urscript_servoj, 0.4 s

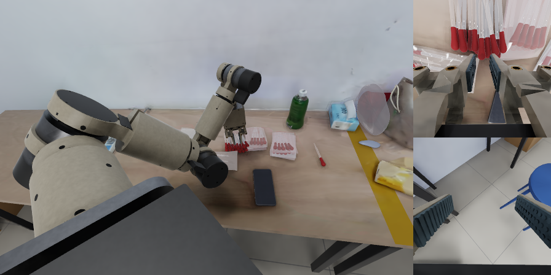R joints 118 -89 68 83 -10 -59 -153, 553 -425 -36, 67 0 -74, -2 -100 -1, 76. L joints -136 -105 88 -94 14 124 -52, 510 446 77, 7 -3 -100, 81 -58 8, 19. Base. Head 52 52. Camera 148 45 684, 34 60 -72, 77 -61 -15
servoj([2.0544, -1.5510, 1.1887, 1.4495, -0.1790, -1.0248, -2.6721]) # right
rq_move(0) # right
servoj([-2.3717, -1.8247, 1.5281, -1.6444, 0.2521, 2.1612, -0.9063]) # left
rq_move(191) # left
set_base([0.000, 0.000, 0.0000])
set_head([0.9047, 0.9061])

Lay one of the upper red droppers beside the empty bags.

servoj([-2.3626, -1.8286, 1.5044, -1.6524, 0.2442, 2.1507, -0.9174]) # left
rq_move(190) # left
set_base([0.000, 0.000, 0.0007])
set_head([0.9024, 0.9062])
